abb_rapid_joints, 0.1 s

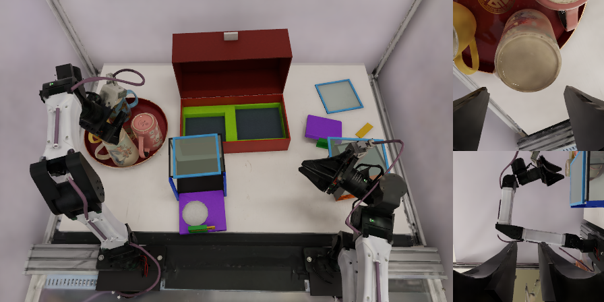R joints -15 25 18 15 -67 101, 175 -177 282, 60 80 5, -2 8 -100, 26. L joints 17 99 92 -67 15 47, 338 395 172, 30 -18 -94, -53 -85 0, 85. Camera -174 9 981, 49 2 -87, 1 -100 -1
T_ROB_R: MoveAbsJ [-14.8,24.6,17.6,14.6,-67.4,100.9], vmax, fine, tool0;
T_ROB_R: g_MoveTo 25.6;
T_ROB_L: MoveAbsJ [17.5,98.9,92.5,-67.3,14.6,46.8], vmax, fine, tool0;
T_ROB_L: g_MoveTo 85.4;

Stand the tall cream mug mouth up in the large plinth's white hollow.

T_ROB_R: g_MoveTo 25.9;
T_ROB_L: MoveAbsJ [16.5,99.7,88.4,-61.3,13.1,44.2], vmax, fine, tool0;
T_ROB_L: g_MoveTo 86.0;
